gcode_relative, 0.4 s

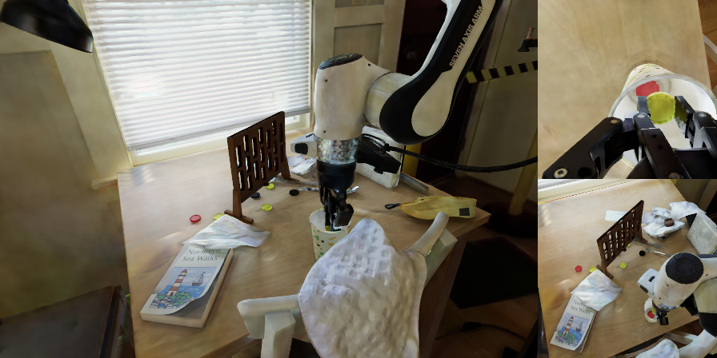R 459 277 92, 0 0 -100, -82 58 0, 29. Camera 169 731 501, 64 -60 -47, -71 -70 -6

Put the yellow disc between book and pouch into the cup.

G91 G1 X0.2 Y0.3 Z-0.3 A0.0 B0.0 C0.0 S0.0
